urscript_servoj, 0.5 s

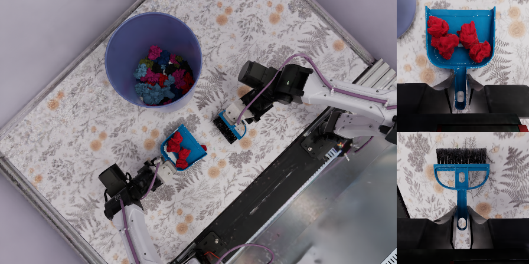R joints 22 85 59 -50 -28 -57, 238 -148 89, 1 51 -86, 99 -11 -5, 18. L joints -6 102 60 -43 51 88, 304 165 48, -3 -78 -62, -99 8 -6, 21. Camera 271 37 970, 3 -3 -100, -70 -72 0
servoj([0.3927, 1.4887, 1.0212, -0.8753, -0.4877, -0.9914]) # right
rq_move(202) # right
servoj([-0.1064, 1.7873, 1.0556, -0.7551, 0.8930, 1.5350]) # left
rq_move(194) # left

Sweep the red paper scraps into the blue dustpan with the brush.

servoj([0.4860, 1.4293, 0.8657, -0.6402, -0.4226, -0.7848]) # right
rq_move(255) # right
servoj([-0.0724, 1.8650, 1.1279, -0.9418, 0.8641, 1.7215]) # left
rq_move(255) # left
